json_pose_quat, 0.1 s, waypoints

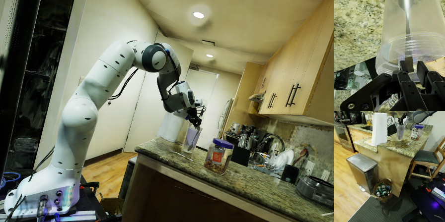R 779 58 180, 69 -13 -71, 19 98 0, 21. Camera -222 -663 330, 69 72 -8, 71 -64 29
{"arm": {"position": [0.779, 0.058, 0.180], "rotation": [0.379, 0.088, 0.921, -0.035], "gripper": 0.021}}

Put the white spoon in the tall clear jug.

{"arm": {"position": [0.765, 0.059, 0.211], "rotation": [0.380, 0.087, 0.920, -0.034], "gripper": 0.025}}
